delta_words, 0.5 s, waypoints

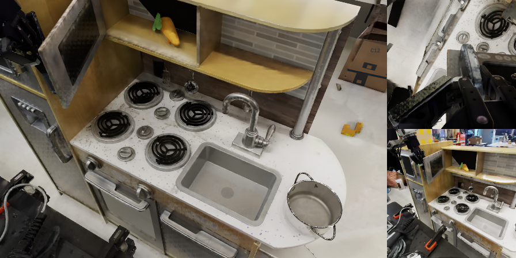R -309 419 539, 29 96 0, -1 1 100, 19. Camera 832, 0 76 65, 100 0 0

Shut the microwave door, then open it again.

R right 186 down 1 away 28 tipaway 2 ccw 34 tipright 3 close 19
